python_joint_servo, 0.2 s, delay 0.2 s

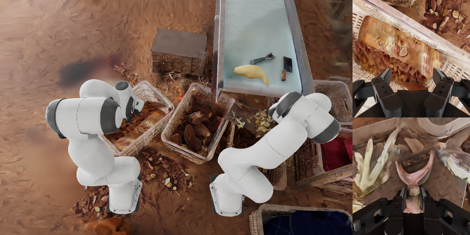R joints -49 36 2 -125 4 166 -68, 389 -698 302, 9 -5 -99, -48 -88 0, 23. L joints 7 3 -8 -156 1 159 59, 400 277 400, -1 0 -100, -96 27 0, 70. Camera -183 8 1537, 46 0 -89, 2 -100 1
right.servo_j([-0.850, 0.620, 0.032, -2.183, 0.076, 2.897, -1.183])
right.gripper.move(0.023)
left.servo_j([0.125, 0.047, -0.145, -2.725, 0.010, 2.769, 1.037])
left.gripper.move(0.070)

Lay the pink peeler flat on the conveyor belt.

right.servo_j([-0.826, 0.443, 0.022, -2.269, 0.073, 2.811, -1.170])
right.gripper.move(0.000)
